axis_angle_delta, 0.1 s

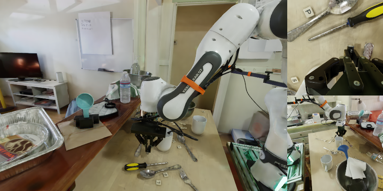R 531 69 48, -1 0 -100, 100 9 -1, 14. Camera 411 593 516, 27 -90 -34, -96 -29 3

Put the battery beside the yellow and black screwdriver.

position: -0.4 0.6 -1.6; rotation: 0.06 -0.11 -0.99 3.6; gripper: 0.0
